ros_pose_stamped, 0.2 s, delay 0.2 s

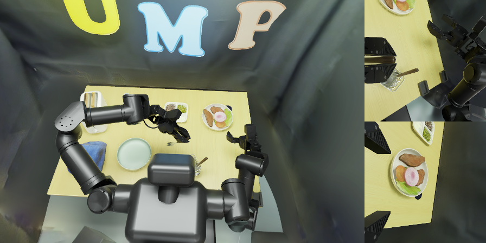R 484 -348 144, 80 20 -57, 25 -97 0, 108. L 351 -56 258, -13 -66 -74, -96 26 -6, 14. Camera -180 -42 1266, 53 1 -85, 4 -100 1
right_pose: {position: {x: 0.4842, y: -0.3482, z: 0.1436}, orientation: {x: -0.878, y: -0.110, z: -0.461, w: 0.057}}
right_gripper: {position: 0.1078}
left_pose: {position: {x: 0.3505, y: -0.0562, z: 0.2577}, orientation: {x: 0.558, y: -0.746, z: 0.243, w: 0.271}}
left_gripper: {position: 0.0143}

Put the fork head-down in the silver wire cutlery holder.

left_pose: {position: {x: 0.3520, y: -0.1046, z: 0.2858}, orientation: {x: 0.624, y: -0.646, z: 0.300, w: 0.322}}
left_gripper: {position: 0.0000}
